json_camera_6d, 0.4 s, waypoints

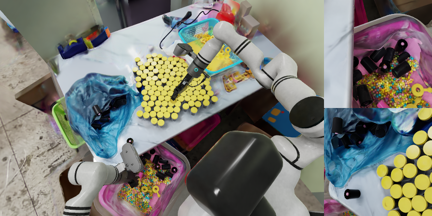R 53 -45 787, -50 67 55, 50 -30 81, 5. L -109 282 745, 27 36 89, 48 76 -45, 14. Camera 838, 0 -45 -89
{"right": {"position": [0.053, -0.045, 0.787], "rotation": [-0.707, -0.681, 0.190, 0.505, -0.298, 0.810], "gripper": 0.005}, "left": {"position": [-0.109, 0.282, 0.745], "rotation": [0.837, -0.546, -0.029, 0.478, 0.757, -0.446], "gripper": 0.014}}

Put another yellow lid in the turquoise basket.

{"right": {"position": [0.142, -0.158, 0.830], "rotation": [-0.879, -0.477, 0.006, 0.412, -0.752, 0.514], "gripper": 0.000}, "left": {"position": [-0.124, 0.363, 0.768], "rotation": [0.901, -0.345, 0.263, 0.433, 0.750, -0.500], "gripper": 0.014}}
